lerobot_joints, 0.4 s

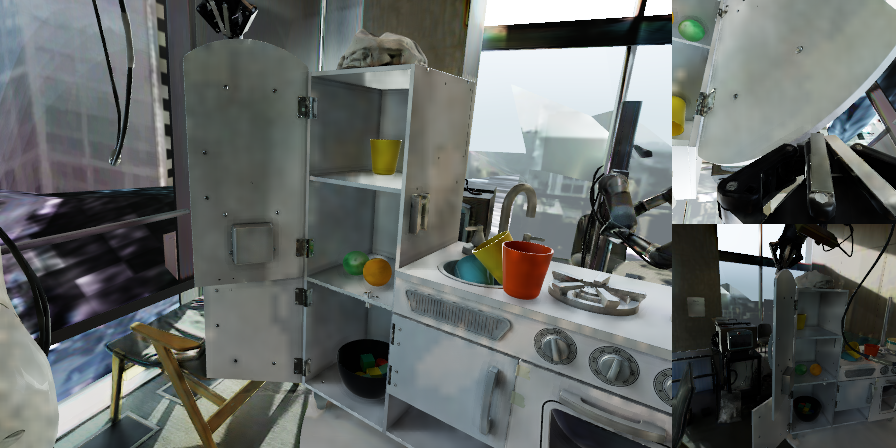R joints -12 -3 36 -78 -2 110 17, 590 260 868, 55 18 -82, -15 98 12, 0. Camera -79 -350 712, 86 46 -23, 48 -88 4
{"j1.pos": -12.3, "j2.pos": -3.0, "j3.pos": 36.5, "j4.pos": -77.6, "j5.pos": -2.4, "j6.pos": 110.2, "j7.pos": 17.5, "grip.pos": 0}

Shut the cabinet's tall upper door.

{"j1.pos": -15.9, "j2.pos": -11.8, "j3.pos": 28.8, "j4.pos": -80.8, "j5.pos": 3.9, "j6.pos": 95.3, "j7.pos": 12.9, "grip.pos": 0}
